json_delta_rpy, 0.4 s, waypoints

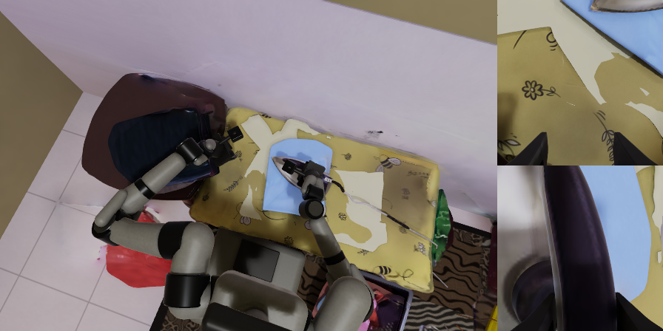R 476 -57 121, 53 17 -83, 85 -15 51, 32. L 420 229 190, 31 -43 -85, -69 -71 11, 38. Camera 119 58 1181, 27 9 -96, 33 -94 0

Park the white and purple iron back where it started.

{"right": {"position": {"x": 0.2, "y": 0.4, "z": 11.9}, "rotation": {"roll": 0.0, "pitch": -0.2, "yaw": 0.0}, "grip": 0.00}, "left": {"position": {"x": 0.1, "y": 0.1, "z": 0.1}, "grip": 0.44}}
